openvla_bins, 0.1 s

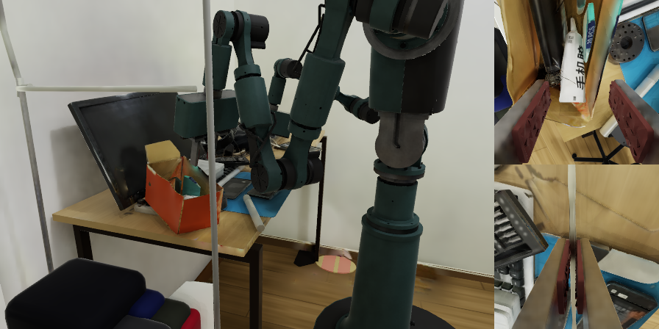R 50 -46 1177, -22 94 26, 97 25 -8, 3. L -98 -16 774, -19 87 46, 66 -23 71, 38. Camera 381, 0 -95 -30

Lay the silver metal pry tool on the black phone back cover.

119 136 111 129 125 131 0 128 128 128 128 128 128 112
